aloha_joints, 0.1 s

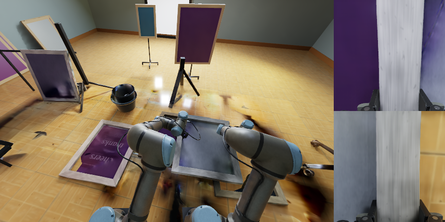R joints -116 -130 -96 -45 90 -17, 517 -633 118, 0 0 -100, -16 -99 0, 51. L joints -114 -137 -81 -54 90 -14, 598 -181 124, 0 -1 -100, -18 -98 1, 51. Camera -59 -42 1145, 70 -2 -71, -1 -100 2
[-1.986, -2.392, -1.415, -0.937, 1.574, -0.237, 0.58, -2.024, -2.263, -1.677, -0.793, 1.577, -0.304, 0.59]

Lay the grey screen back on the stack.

[-1.964, -2.386, -1.431, -0.925, 1.575, -0.205, 0.12, -2.000, -2.253, -1.696, -0.784, 1.578, -0.273, 0.13]
